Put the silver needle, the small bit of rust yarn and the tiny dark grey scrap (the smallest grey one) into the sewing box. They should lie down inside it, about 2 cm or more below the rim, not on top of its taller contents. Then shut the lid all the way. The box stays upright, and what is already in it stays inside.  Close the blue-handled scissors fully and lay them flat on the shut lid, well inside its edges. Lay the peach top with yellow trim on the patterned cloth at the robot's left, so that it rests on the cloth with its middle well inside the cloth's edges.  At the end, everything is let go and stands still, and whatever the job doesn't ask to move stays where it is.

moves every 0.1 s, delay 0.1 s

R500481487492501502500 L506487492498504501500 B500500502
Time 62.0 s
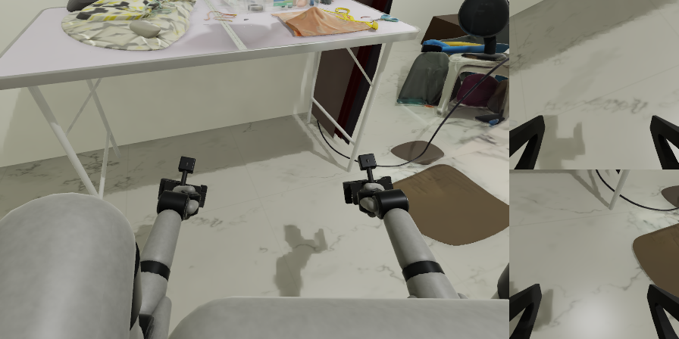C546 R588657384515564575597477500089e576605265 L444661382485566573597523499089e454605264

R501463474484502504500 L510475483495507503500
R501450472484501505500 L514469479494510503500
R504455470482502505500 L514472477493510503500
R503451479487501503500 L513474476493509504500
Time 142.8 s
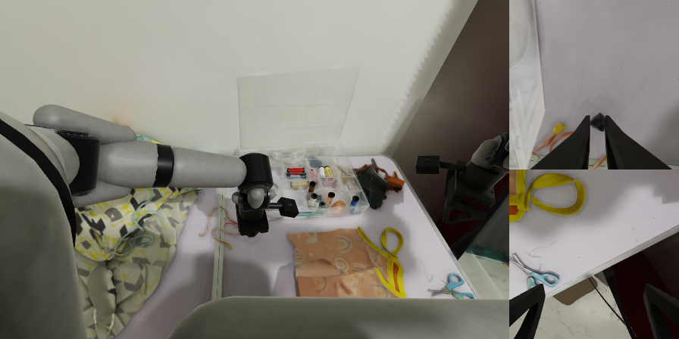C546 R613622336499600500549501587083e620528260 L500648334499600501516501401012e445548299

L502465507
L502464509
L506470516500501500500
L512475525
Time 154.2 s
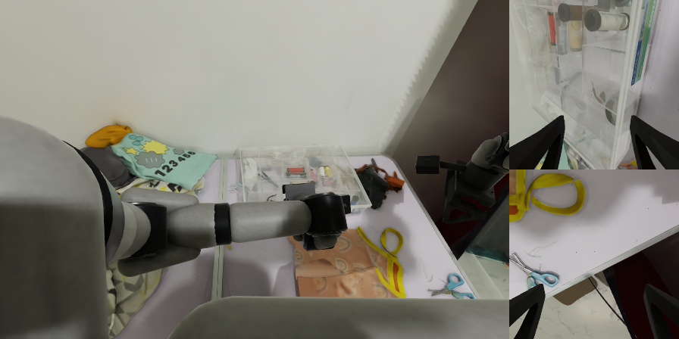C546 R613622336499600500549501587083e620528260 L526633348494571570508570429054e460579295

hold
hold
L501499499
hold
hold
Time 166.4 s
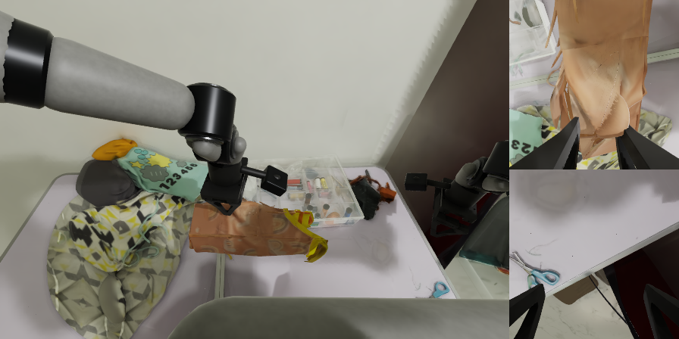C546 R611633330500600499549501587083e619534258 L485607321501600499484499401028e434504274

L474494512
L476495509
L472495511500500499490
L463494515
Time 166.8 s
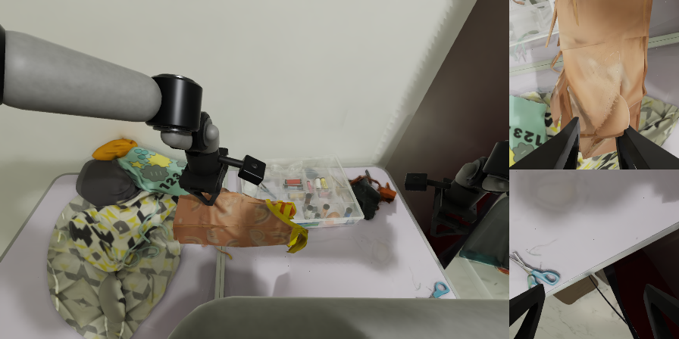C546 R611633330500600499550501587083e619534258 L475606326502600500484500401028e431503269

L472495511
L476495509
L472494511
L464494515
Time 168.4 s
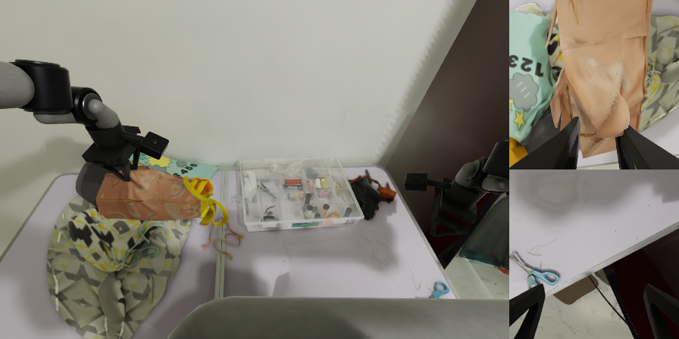C546 R611633330500600499549501587083e619534258 L427606339501600500485500401028e422508261

L465506502
L466505503
L466509499
L466511496
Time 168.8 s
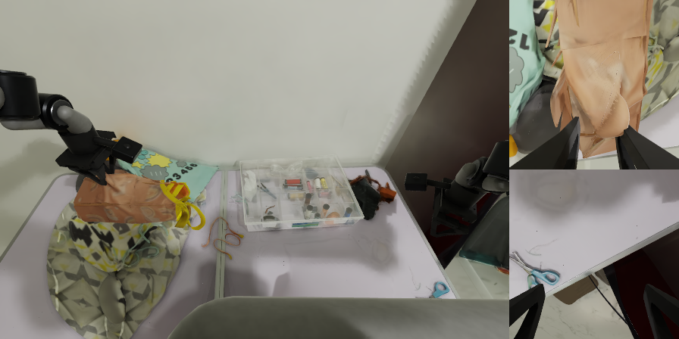C546 R611633330500600499549501587083e619534258 L415609339501600499485500401028e421511262

L470511495
L480515487
L489519480
L493515482
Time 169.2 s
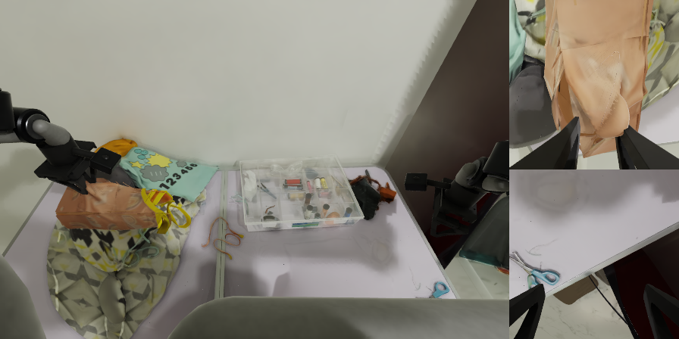C546 R611633330500600499549501587083e619534258 L404615335501600501486501401028e419515262

L496518478
L498520478
L498516481
L497519479
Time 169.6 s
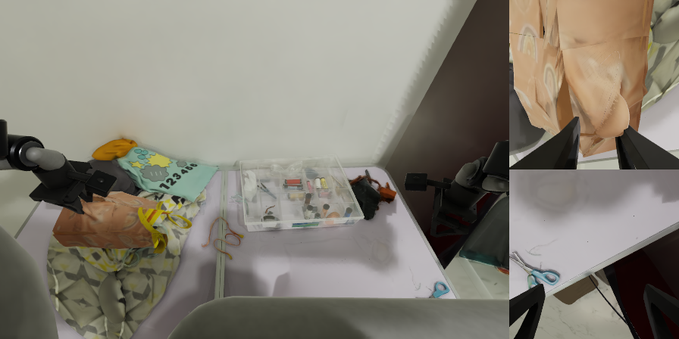C546 R611633330500600499549501587083e619534258 L403622327502600500486500401028e418516260

L497522480
L497527477
L497527477
L498516486
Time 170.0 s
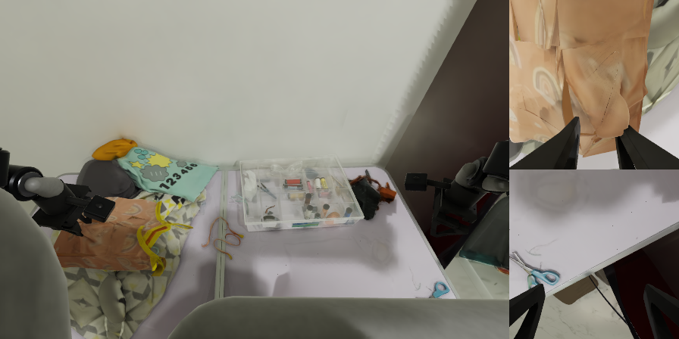C546 R611633330500600499549501587083e619534258 L402633317502600500486500401028e417518258

L498513494
L498514498
L499516497
L498510500
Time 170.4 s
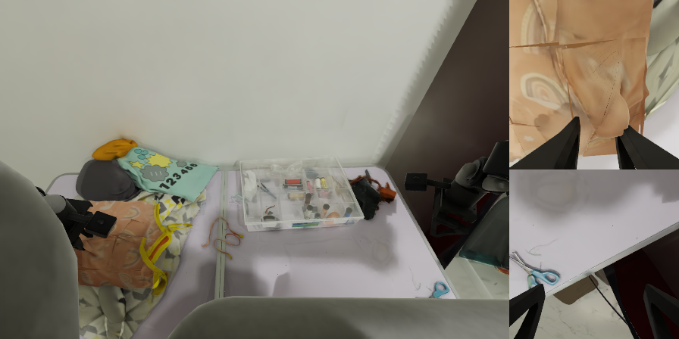C546 R611633330500600499549501587083e619534258 L402638314502600500486500401028e416520259

L498507503
L497507503e497506500
L498508501e497506500
L499507500
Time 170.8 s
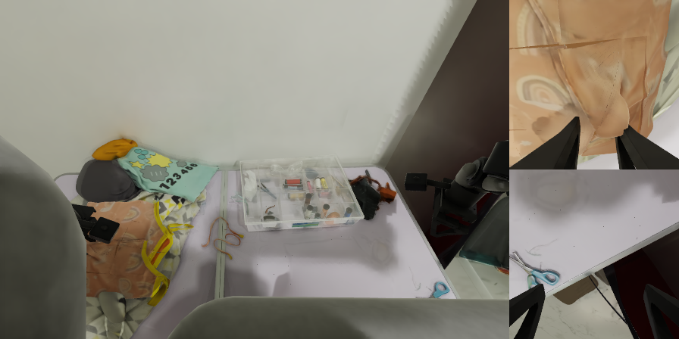C546 R611633330500600499549501587083e619534258 L402642315502600500485500401028e416523261

L497507499
L498507500
L497505501
L498502503501500501529
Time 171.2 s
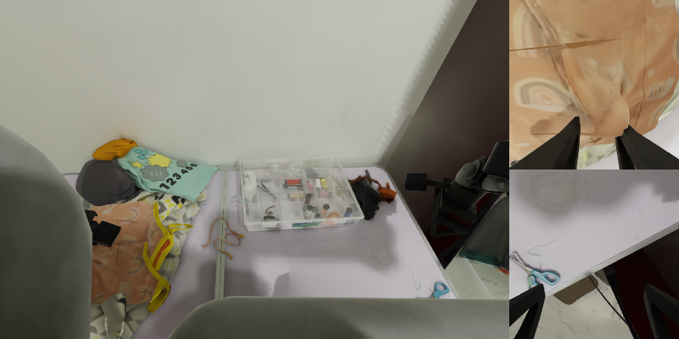C546 R611633330500600499549501587083e619534258 L402645314502600499486500401028e416525261

L498501503501500501529
L498500503501499501524
L498499503501499501506
L499499503
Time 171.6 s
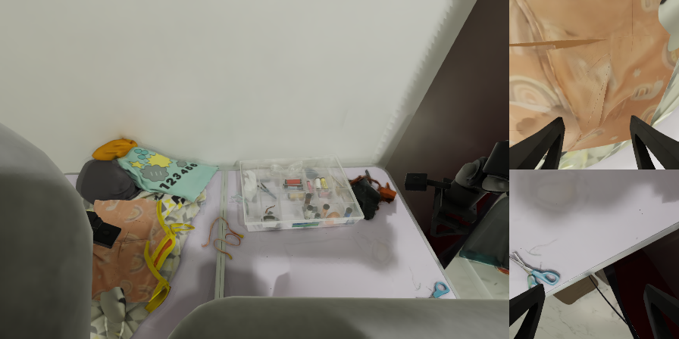C546 R611633330500600499549501587083e619534258 L402645313502600499486500401054e416525261

L499499503
L500499502
hold
hold
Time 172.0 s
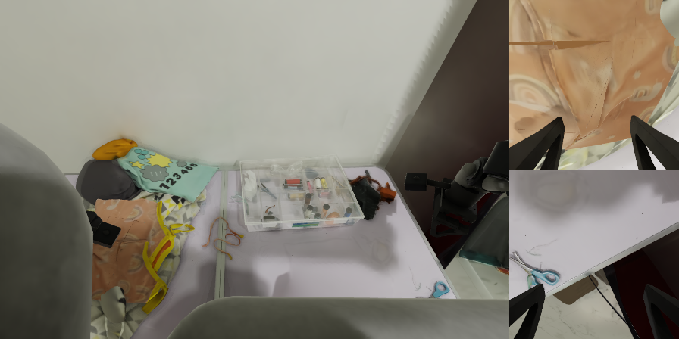C546 R611633330500600499549501587083e619534258 L401645314501600500486500401055e416525261

hold
hold
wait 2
R504505488500494500500 L500484500
R507510476500488500500 L499469500
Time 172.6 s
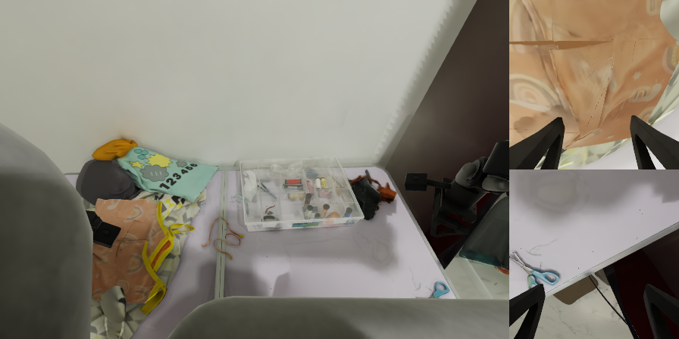C546 R611634330499600500548500588083e619533257 L402645314501600500486500401055e416524261

R510510473499490499500 L498469501
R511510475499491499500 L495470492
R508509476501488499500 L500470483
R508509475500489499500 L499472484
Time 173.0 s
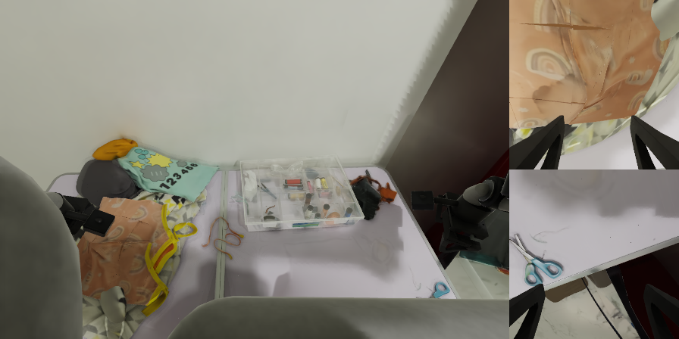C546 R614638320499600501531499595083e619530253 L402632313500600501485501401055e416517253

R509510475499490499500 L497471483
R508509478500489499500 L501474474
R508509475499489500500 L500475471
R508512470499487500505 L497484483
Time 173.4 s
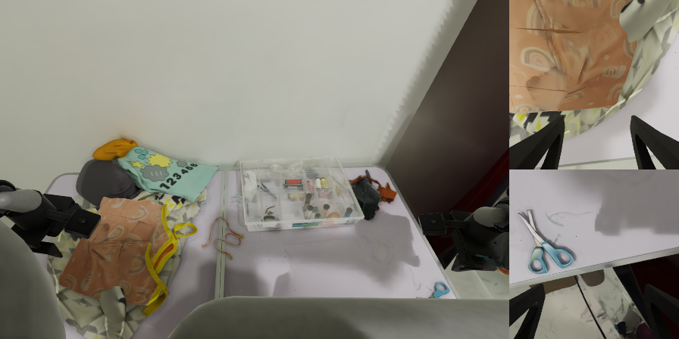C546 R616642312499600501517500599083e620527250 L402623307501600501486502401055e416511245

R511512469500486499505 L499493494
R509509475499491499500 L501500497
R509508479499492499500 L502500496
R507508483500490500500 L502500496
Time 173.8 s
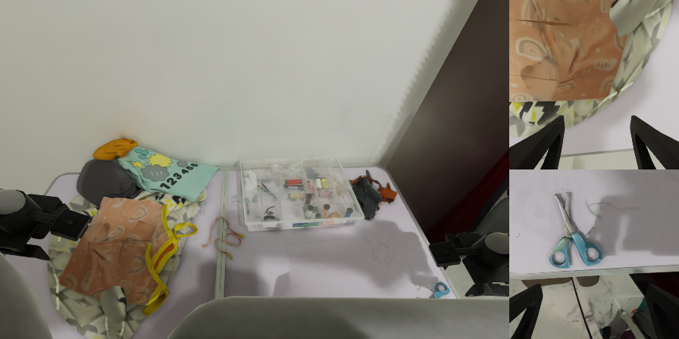C546 R618647302499600501498499600087e620526247 L400620305500600503488503401055e416509240

R507509480500491500500 L502500496
R506507484499495499500 L501500497
R503507491 L501500498
R502508497
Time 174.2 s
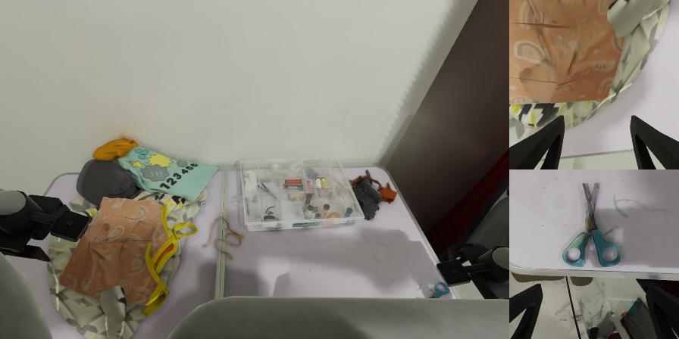C546 R620650296500600500490500599087e620526247 L401620304501600502487502401055e416509240

R502509497
R500508498
R500507499501499500500
R501507499
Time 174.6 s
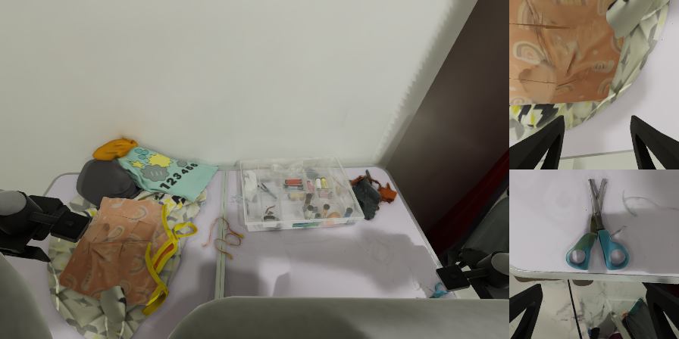C546 R621653295500600500490500599087e620528247 L401620304501600501487501401055e416509240

R500507498
R499505499
R500502500
hold
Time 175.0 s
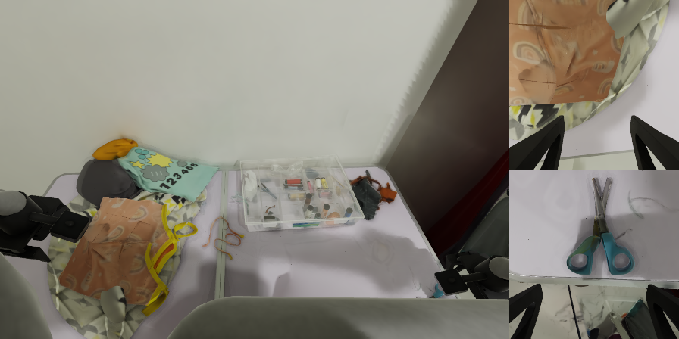C546 R621655294500600500489500599087e620530248 L401620304501600501487501401055e416509240

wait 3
R500508502
R499515503499499500500
R497516504
R497510504
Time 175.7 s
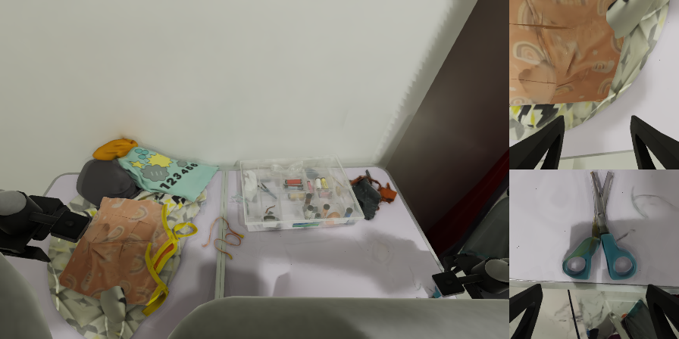C546 R621660296500600500489500599087e620534249 L401620304501600501487501401055e416509240

R499508502
R500507501
R499507500500499501500
R499505501
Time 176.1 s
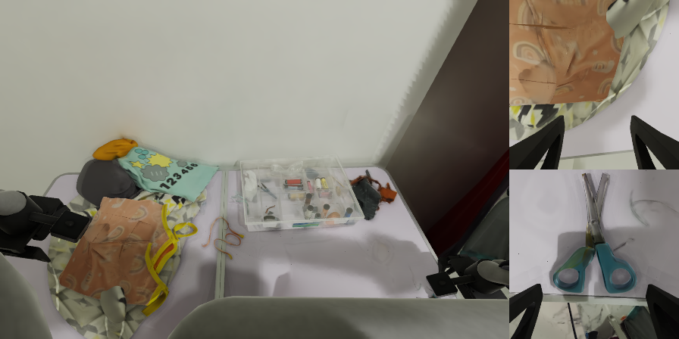C546 R621664296500600500488500599087e620537250 L401620304501600501487501401055e416509240

R500505501
R499505502
R498505502
R499502501
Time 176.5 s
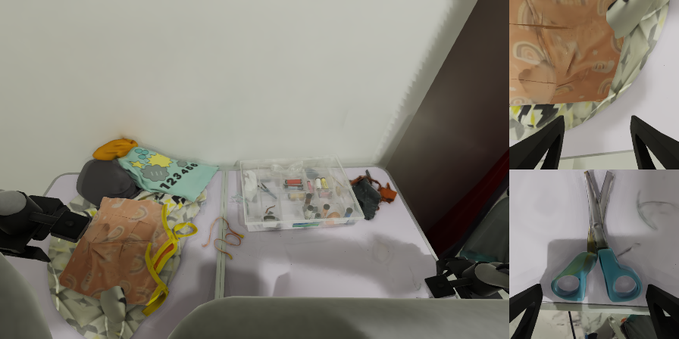C546 R621666296500600499488500599087e620539251 L401620304501600501487501401055e416509240

hold
hold
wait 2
R500500501
R499500501500500500460
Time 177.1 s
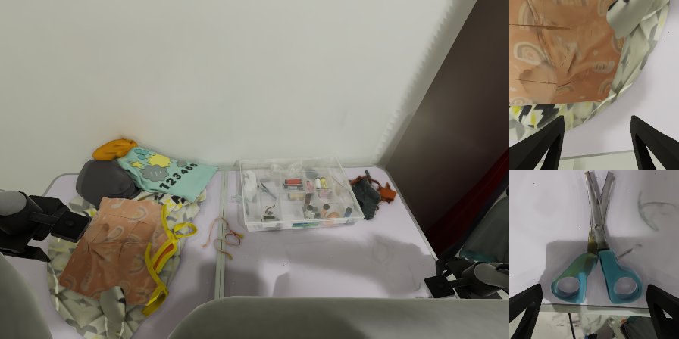C546 R621666296499600500488500599087e620540251 L401620304501600501487501401055e416509240

R500500501500500500460
R500500500500500500460
R499500499499500500460
R499500499499500500460
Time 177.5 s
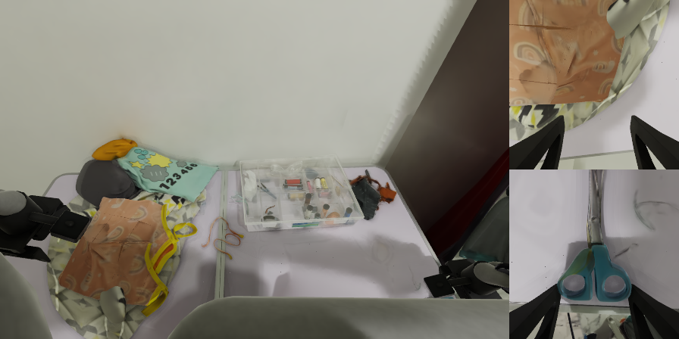C546 R621666296499600500488500599057e620540251 L401620304501600501487501401055e416509240

R499500499500500500460
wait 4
R499495500
R499491500
R500484500
R502477501
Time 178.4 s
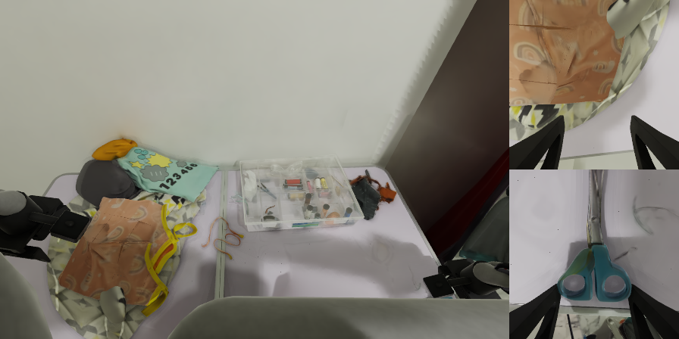C546 R619665295498600499487500599057e620538250 L401620304501600501487501401055e416509240

R504481504
R505486510
R503491508
R502492507
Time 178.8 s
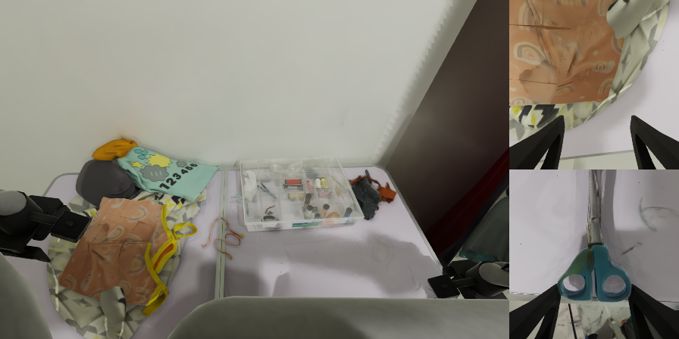C546 R620662294499600499487501599057e620536250 L401620304501600501487501401055e416509240

R502492507
R502492508
R502494505
R501496502
R501498501
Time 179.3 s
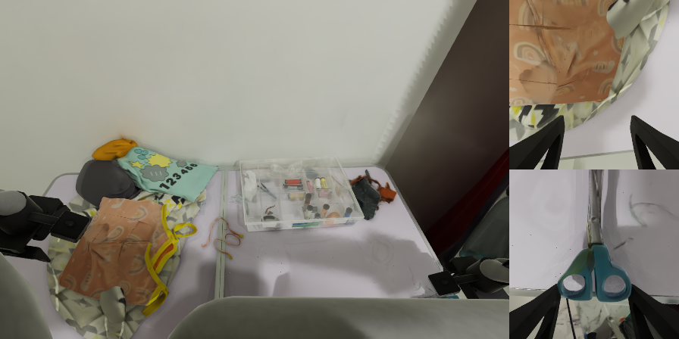C546 R620661296499600500487500599057e620535250 L401620304501600501487501401055e416509240

hold
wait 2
R490482511
R479464521
R473455531
